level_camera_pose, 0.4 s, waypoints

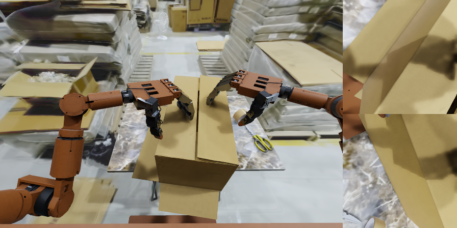R 271 449 446, 3 98 -21, 6 -21 -98, 114, tips -129 -30 147, -227 -163 110, -204 -195 108, -175 -220 96. L -33 438 371, -15 94 -29, 25 32 91, 121, tips -132 38 143, -217 178 106, -191 209 105, -161 233 93. Base. Head 0 45. Camera 737, 0 71 71, 100 1 0
R568612361503598479506479402114t500500500i500500500m500500500r500500500 L492610343485594471525532591121t500500500i500500500m500500500r500500500 B500500500 E500500

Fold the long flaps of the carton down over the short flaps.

R568613362507597478507478403114i501500501 L491610343480594472525533591121t501500500i501499501m499499494 E500499
